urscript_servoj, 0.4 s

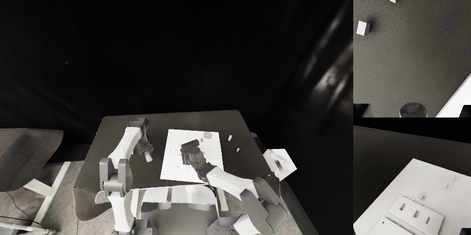R joints 34 90 46 17 10 6, 371 -28 92, 82 35 -45, 38 -92 -1, 37. L joints -6 115 102 -71 -3 -31, 370 201 103, 12 4 -99, 43 -90 1, 30. Camera -58 20 865, 70 0 -72, -2 -100 -2
servoj([0.6006, 1.5707, 0.7946, 0.3000, 0.1788, 0.1071]) # right
rq_move(128) # right
servoj([-0.0996, 2.0006, 1.7803, -1.2354, -0.0542, -0.5391]) # left
rq_move(153) # left

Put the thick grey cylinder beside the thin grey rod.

servoj([0.4460, 1.5875, 0.8711, 0.2382, 0.0972, 0.0467]) # right
rq_move(127) # right
servoj([0.0134, 2.0602, 1.8490, -1.2740, -0.0263, -0.2594]) # left
rq_move(255) # left
